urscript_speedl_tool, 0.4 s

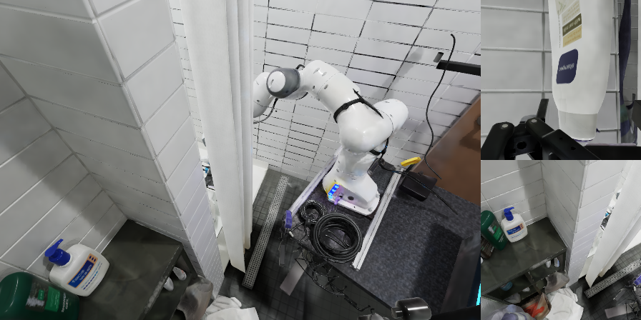R -152 965 569, -21 37 -90, 97 -2 -23, 82. Camera 838, 0 76 65, 100 0 0

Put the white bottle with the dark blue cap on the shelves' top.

speedl(in_tool([0.003, 0.000, 0.077, 0.00, 0.00, 0.00]), a=5)
rq_move(10)
